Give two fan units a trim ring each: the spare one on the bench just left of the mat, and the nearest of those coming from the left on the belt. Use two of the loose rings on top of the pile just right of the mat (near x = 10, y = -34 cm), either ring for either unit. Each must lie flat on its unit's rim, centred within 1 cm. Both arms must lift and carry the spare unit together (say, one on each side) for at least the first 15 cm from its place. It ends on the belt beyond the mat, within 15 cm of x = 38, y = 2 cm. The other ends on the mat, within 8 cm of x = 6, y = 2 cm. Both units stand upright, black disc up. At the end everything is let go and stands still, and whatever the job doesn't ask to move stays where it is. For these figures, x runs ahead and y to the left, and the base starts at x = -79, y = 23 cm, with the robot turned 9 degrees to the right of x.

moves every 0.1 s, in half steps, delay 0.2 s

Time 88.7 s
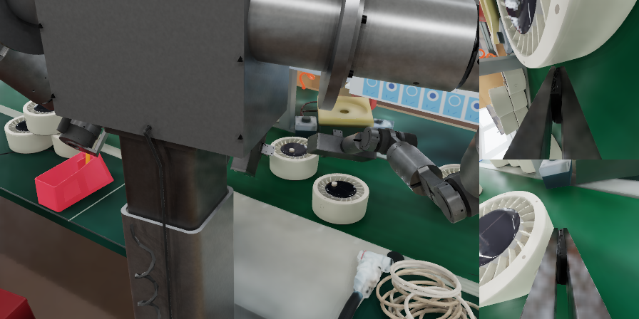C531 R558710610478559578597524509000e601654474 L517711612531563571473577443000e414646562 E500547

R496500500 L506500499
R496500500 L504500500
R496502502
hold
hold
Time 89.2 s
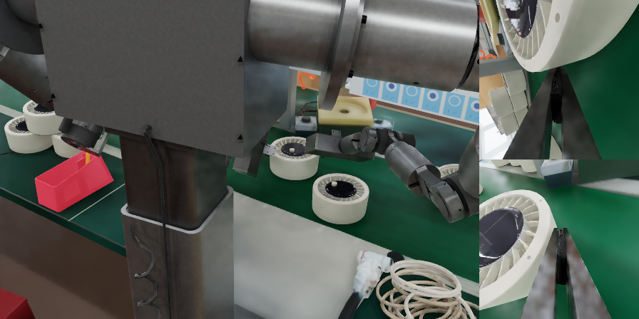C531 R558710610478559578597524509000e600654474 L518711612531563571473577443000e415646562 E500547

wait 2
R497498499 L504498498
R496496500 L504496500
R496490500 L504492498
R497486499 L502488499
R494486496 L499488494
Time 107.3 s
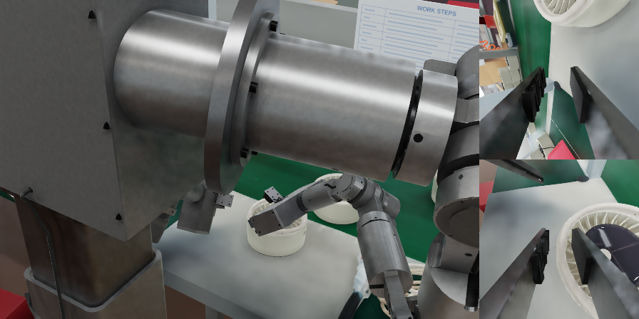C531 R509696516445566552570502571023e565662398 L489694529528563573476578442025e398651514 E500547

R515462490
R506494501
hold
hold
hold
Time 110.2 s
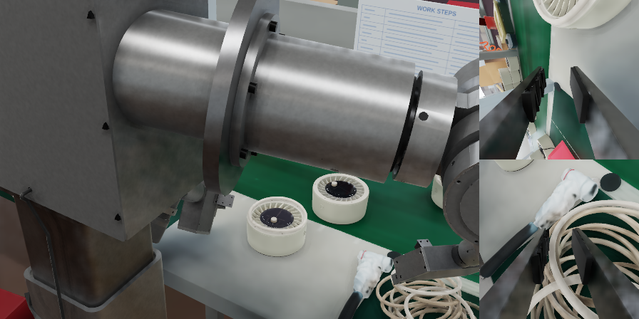C531 R580702471462577551591521535023e588661356 L489694529528563573476578442025e399651514 E500547

R500502500500500500476
R500500500500500500476
R497500499
hold
hold
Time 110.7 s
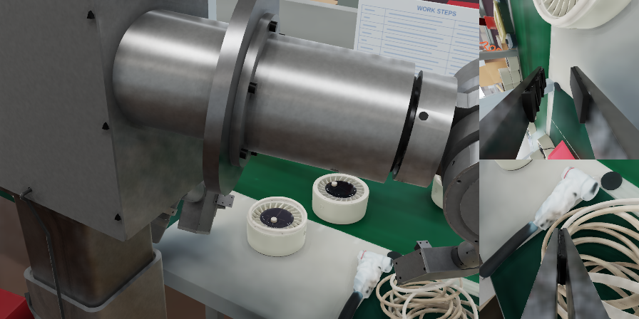C531 R580702471462577551591521535000e588661356 L489694529528563573476578442025e399651514 E500547

hold
R501494502
R502488503
R501472513
R499460522
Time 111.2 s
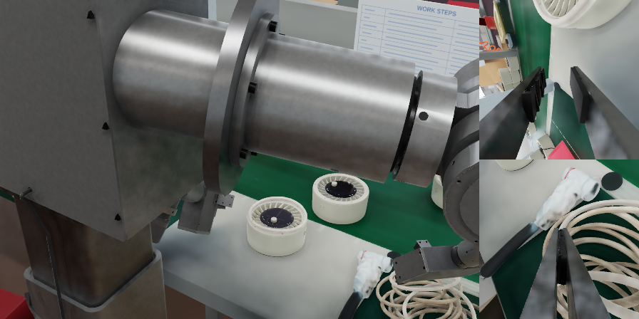C531 R580701471462577551591522535000e588661358 L489694529528563573476578442025e399651514 E500547

R486450549505502497500
R470444573511504495500
R465440579515506493500
R466440578513506494500
R478466544508502497500
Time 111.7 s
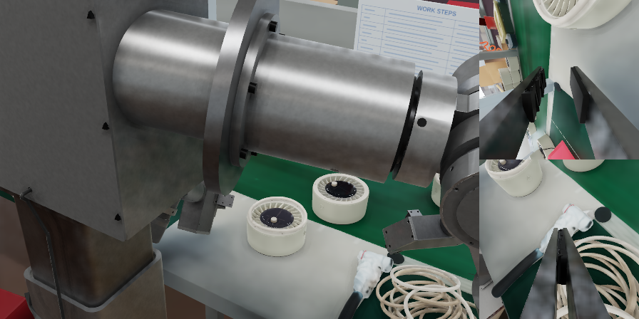C531 R575688485467575557593516533000e587662368 L489694529528563573476578442025e399651514 E500547

R495492510
hold
hold
hold
R504506491497498499524
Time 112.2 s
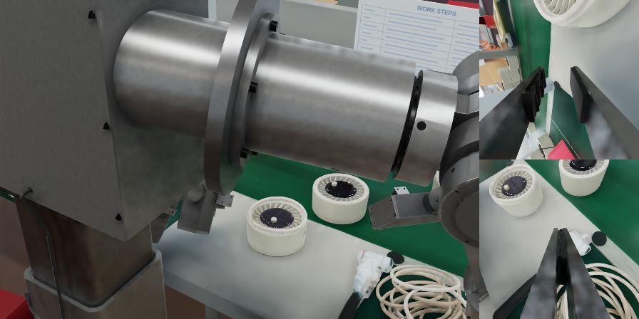C531 R572684491468574560593514533008e585662374 L489694529528563573476578442025e399651514 E500547

R509514480494498501524
R511516479494498501507
R512516481493498500500
R512516481493498500500
R512512481496498500500
R510512482496498500500
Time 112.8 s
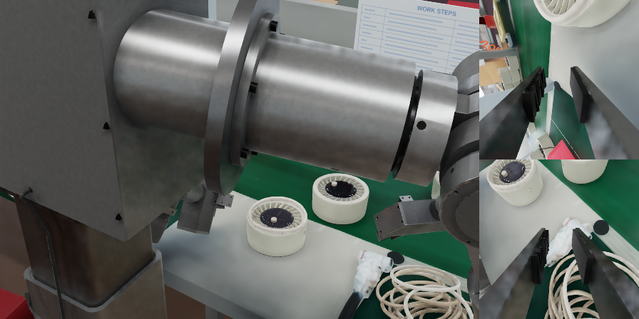C531 R575687486466577554593516534024e587662373 L489694529528563573476578442025e399651514 E500547

R506510487
R507510489496500500500
R508510486
R507508489498498501500
R507510489496498500500
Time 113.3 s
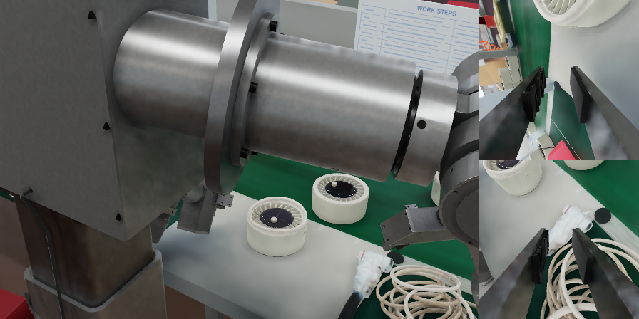C531 R577690482465579551592518534024e589662371 L489694529528563573476578442025e399651514 E500547

R505508490
R505506492498498501500
R504506491
R505504492497500499500
R505506492
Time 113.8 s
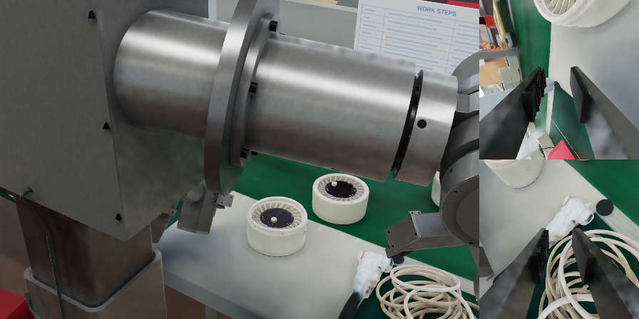C531 R578692479464580549591520536024e590661369 L489694529528563573476578442025e399651514 E500547

R504504495
R504504495498498501500
R504504495
R502504496
R502504496497500499500
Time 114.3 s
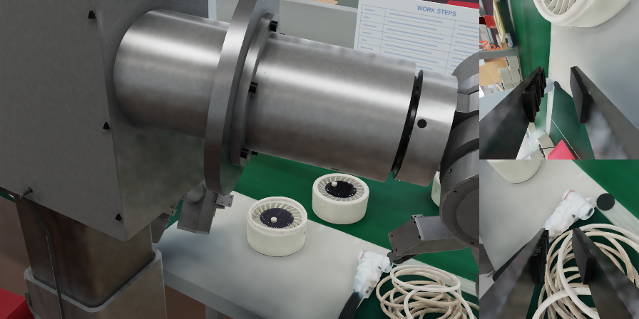C531 R579693478463580547591521536024e591661369 L489694529528563573476578442025e399651514 E500547

R502502496
R502502496
R502504496
R501502497
R502502496498500501500
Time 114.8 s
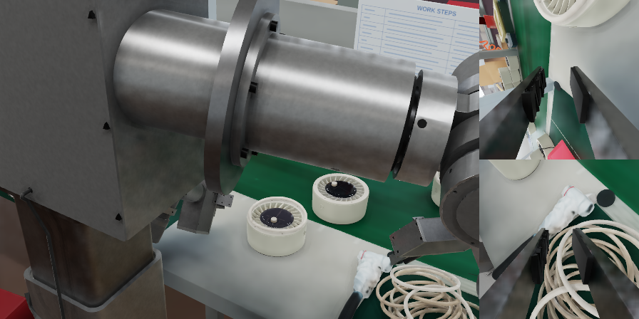C531 R580694476464581546591521536024e592661368 L489694529528563573476578442025e399651514 E500547

R502504496
R503502498
R502502496
R502502496497498499500
R501502497
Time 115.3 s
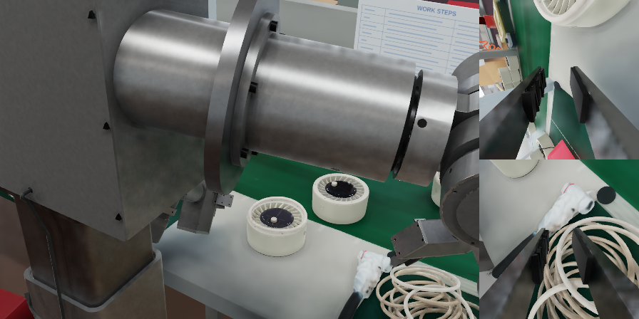C531 R580695475463581545591522536024e592661368 L489694529528563573476578442025e399651514 E500547

hold
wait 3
R498512497498500497500
R495524492494498494500
R492526491494496494500
R494516494
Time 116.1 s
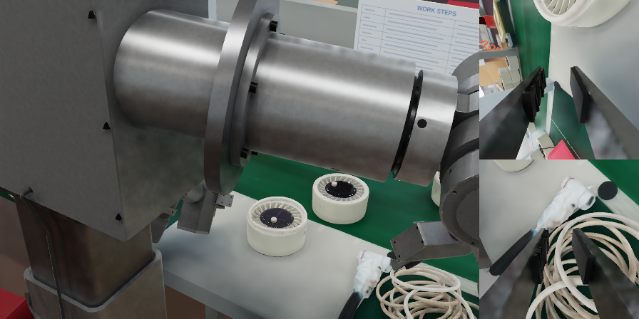C531 R580698474465584541591520537024e592661368 L489694529528563573476578442025e399651514 E500547

R499514494
R499518491
R499514494
R500508496
R499504498
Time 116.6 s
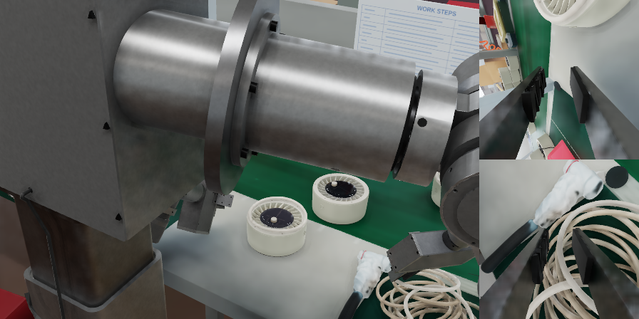C531 R579702472465585541591519537024e591661366 L489694529528563573476578442025e399651514 E500547

R499504498
R500502500500500500476
R500500500498500501476
R500500500500500500494
hold
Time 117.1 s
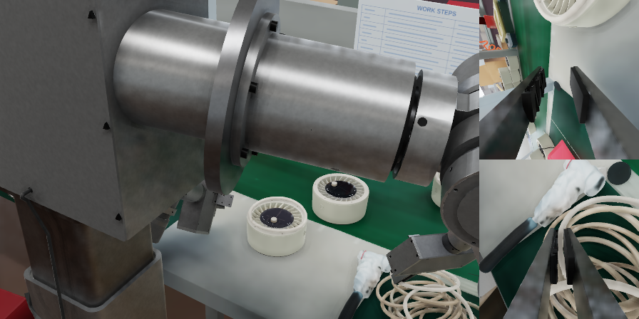C531 R579703472465585540591520537003e591661366 L489694529528563573476578442025e399651514 E500547

hold
hold
R499494503
R501488506
R500474514
R496462524
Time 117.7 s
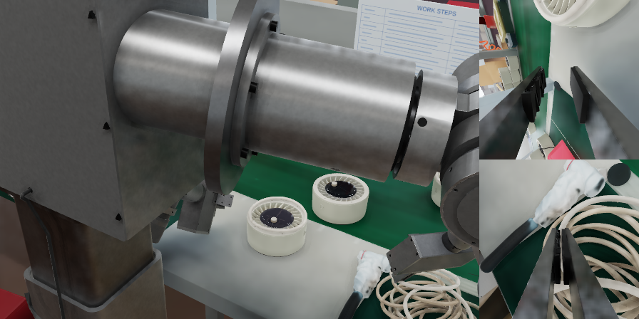C531 R579702473465585540591520537002e591661368 L489694529528563573476578442025e399651514 E500547

R484450550509504499498
R472442572517506497498
R467442575517506497498
R467440575518506498498
R482466542511504498498
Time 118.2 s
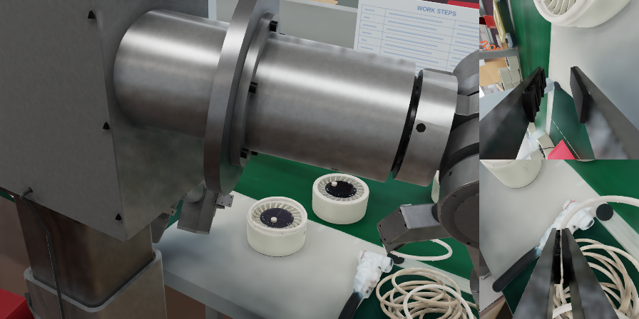C531 R574688487469581549593514535002e589661376 L489694529528563573476578442025e399651514 E500547

R494494509
hold
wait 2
R496502509e499500506
R484508538504502502498e496498519
R468514574508502505498e490498537
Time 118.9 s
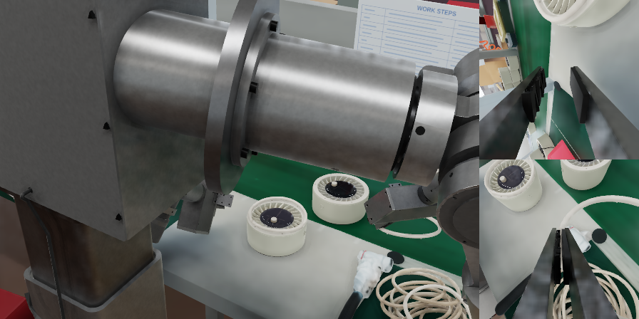C531 R571684493470579553593512534002e585661384 L489694529528563573476578442025e399651514 E500547

R455522599509502506498e486494553
R448524617512504504498e484492564
R443528628513506501498e482486573
R442528629513504499498e482482577
R446526621514504496498e482478577
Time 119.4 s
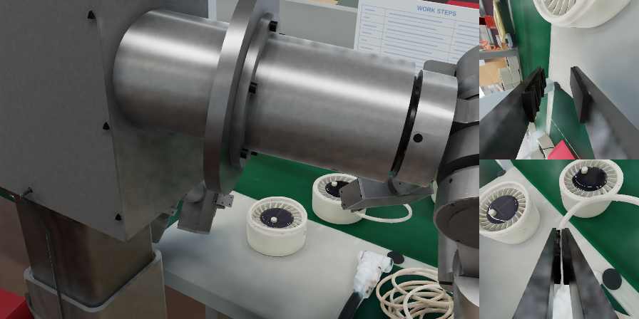C531 R559690522470572563594512531002e582659396 L489694529528563573476578442025e399651514 E500547

R454524611513504494498e485476573
R465520598512504490498e486474568
R476512579512504490498e487476555
R487506558509502492498e492480540
R491504531504500495498e494488525
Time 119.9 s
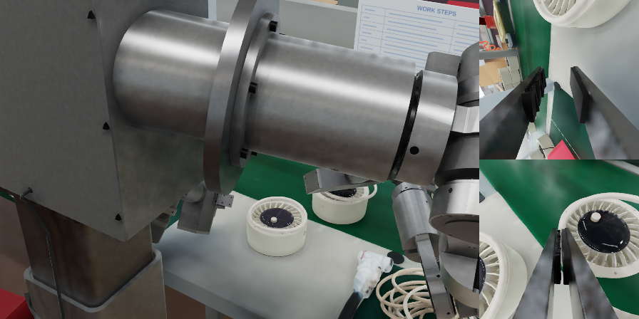C531 R549697552479564574596501527002e578654414 L489694529528563573476578442025e399651514 E500547

R496500512e498496508
hold
hold
hold
hold
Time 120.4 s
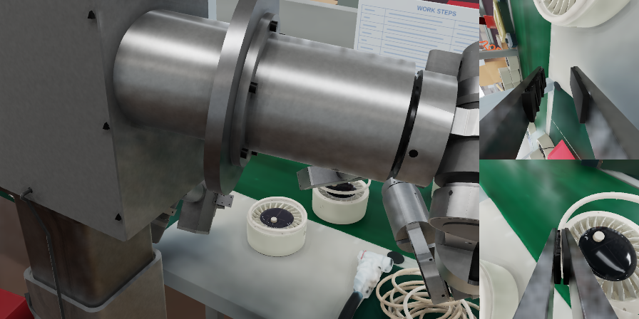C531 R548697555479564574596499527002e577652419 L489694529528563573476578442025e399651514 E500547

R501512502
R502524503497502502498
R502522503
R499514503
R500514500
R500512500
R499508498
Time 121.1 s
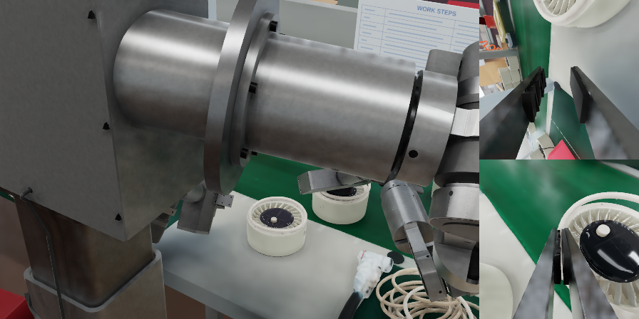C531 R548702556479564574596500526002e577651419 L489694529528563573476578442025e399651514 E500547

R499504498500500500514
R500500500499500498510
R498496501499500498513
R498490501500500500511
R501482497
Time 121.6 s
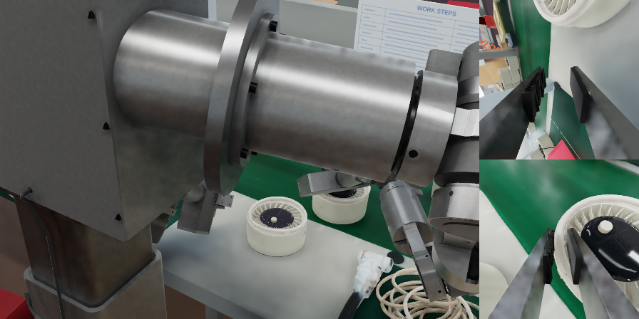C531 R548702556480565573596500526023e577651419 L489694529528563573476578442025e399651514 E500547

R502474496
R507450484
R508430471
R507460484
R503494498
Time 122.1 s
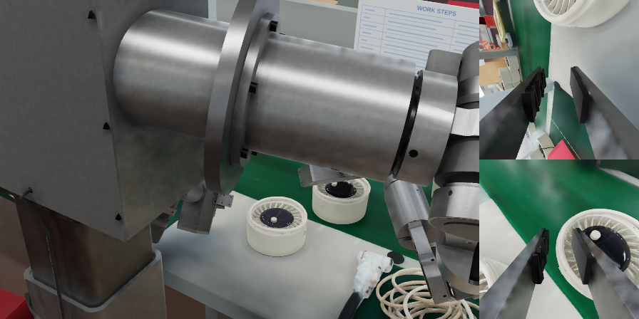C531 R549691552480565573596500527024e578652418 L489694529528563573476578442025e399651514 E500547

hold
hold
hold
hold
hold
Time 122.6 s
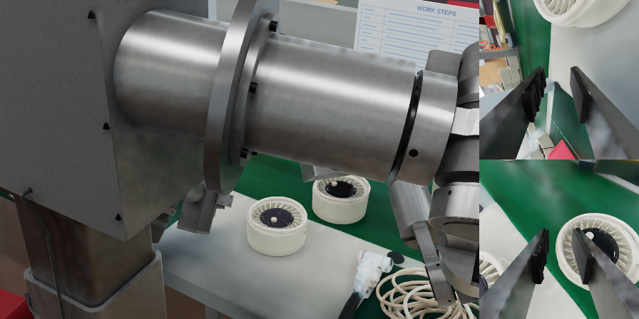C531 R549690552480565573596500526024e580652417 L489694529528563573476578442025e399651514 E500547

hold
hold
hold
hold
hold
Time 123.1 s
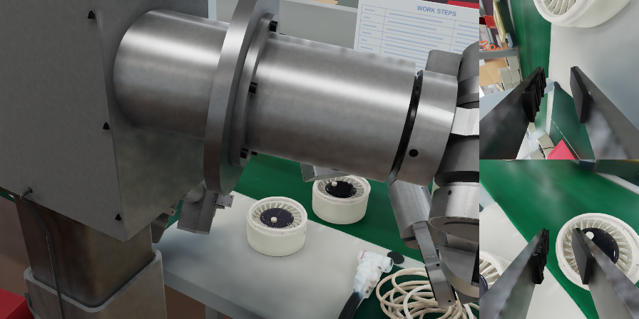C531 R549690552480565573596500526024e580652417 L489694529528563573476578442025e399651514 E500547

hold
hold
hold
hold
hold
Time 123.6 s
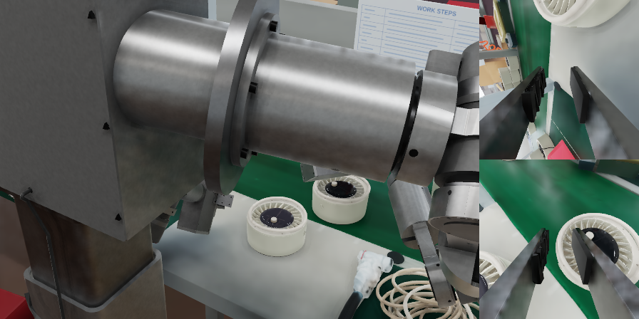C531 R549690552480565573596500526024e580652417 L489694529528563573476578442025e399651514 E500547

done
